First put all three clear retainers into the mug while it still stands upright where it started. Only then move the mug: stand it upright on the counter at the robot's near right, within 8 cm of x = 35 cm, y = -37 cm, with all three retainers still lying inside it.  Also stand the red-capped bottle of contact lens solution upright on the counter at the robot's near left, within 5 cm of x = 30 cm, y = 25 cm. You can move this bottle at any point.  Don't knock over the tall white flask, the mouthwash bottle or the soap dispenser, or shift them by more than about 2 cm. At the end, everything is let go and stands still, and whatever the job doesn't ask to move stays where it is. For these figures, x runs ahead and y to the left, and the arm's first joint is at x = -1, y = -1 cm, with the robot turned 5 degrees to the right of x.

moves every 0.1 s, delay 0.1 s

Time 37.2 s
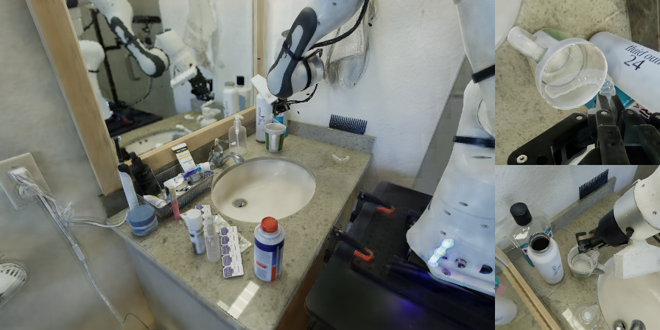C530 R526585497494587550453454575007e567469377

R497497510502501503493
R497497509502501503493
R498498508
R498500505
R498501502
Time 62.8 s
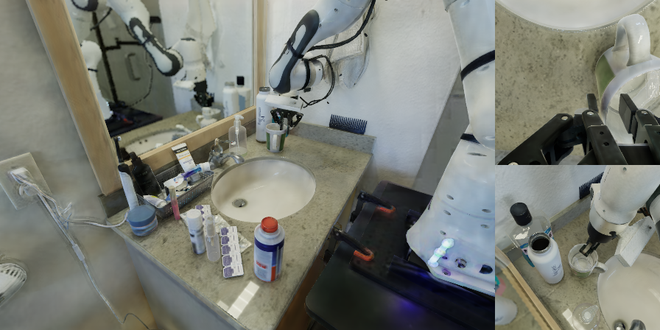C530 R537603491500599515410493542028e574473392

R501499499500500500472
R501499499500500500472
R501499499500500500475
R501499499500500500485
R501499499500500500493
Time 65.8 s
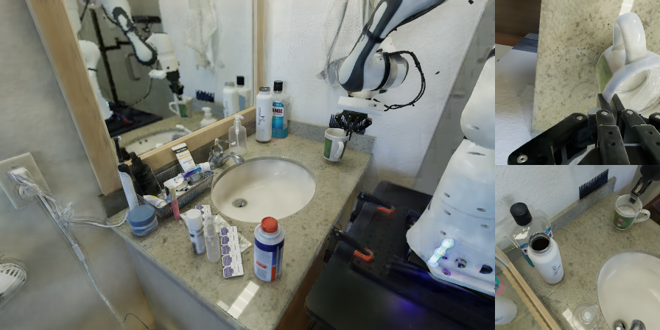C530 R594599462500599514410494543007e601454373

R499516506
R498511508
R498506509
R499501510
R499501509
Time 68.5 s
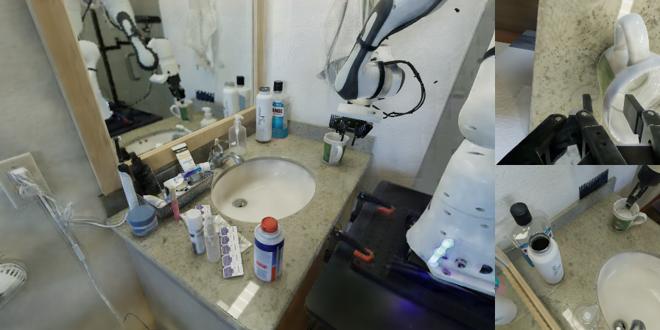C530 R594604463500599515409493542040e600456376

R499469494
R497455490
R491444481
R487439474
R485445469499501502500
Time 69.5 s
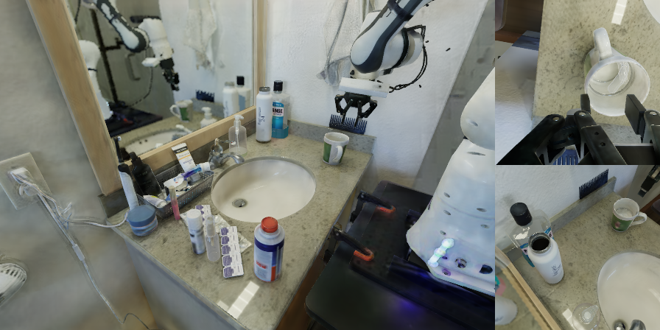C530 R589582458499599516409492541040e613450356

R501497489
R501496490
R500496492
R499495494
R499496496
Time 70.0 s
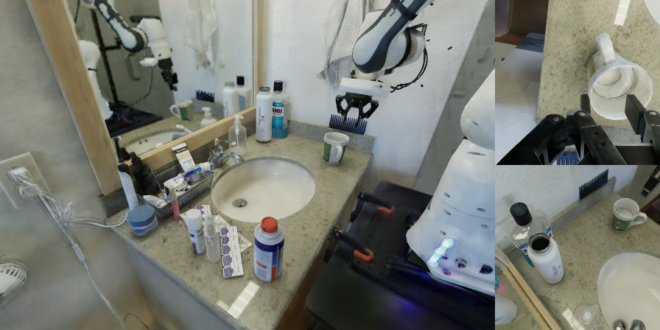C530 R589582455500599515409494541040e615450354

R500498498
hold
R501502501
R501502502
R500502502
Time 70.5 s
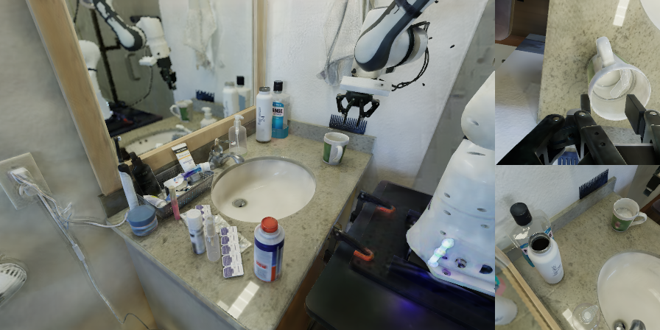C530 R589581454500599515409493542040e616450352

R500502502
R500501502
R500501502
R500501502
R500501502
R500501502
R500501502
R500501502
R500501503
R500500503
R500500503
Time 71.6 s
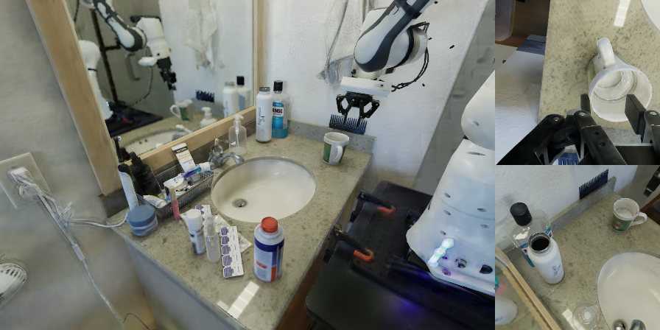C530 R589581454500599515409494542040e616450353

R500499503
hold
hold
hold
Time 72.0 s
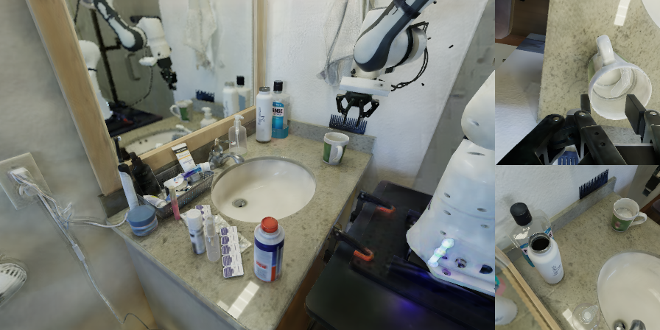C530 R589581455500599515409494542040e615450353

done
